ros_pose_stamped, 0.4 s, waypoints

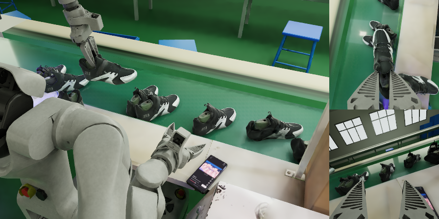R 362 -269 130, 93 -3 -37, -14 -95 -28, 119. L 558 225 214, 11 -15 -98, -98 -16 -9, 30. Camera -315 -463 833, 71 30 -64, 38 -92 0
right_pose: {position: {x: 0.3618, y: -0.2690, z: 0.1299}, orientation: {x: -0.814, y: 0.141, z: -0.558, w: 0.077}}
right_gripper: {position: 0.1187}
left_pose: {position: {x: 0.5584, y: 0.2249, z: 0.2140}, orientation: {x: 0.754, y: -0.649, z: 0.092, w: 0.023}}
left_gripper: {position: 0.0299}

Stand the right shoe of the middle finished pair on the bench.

left_pose: {position: {x: 0.5304, y: 0.1920, z: 0.2157}, orientation: {x: 0.553, y: -0.829, z: 0.078, w: 0.025}}
left_gripper: {position: 0.0118}
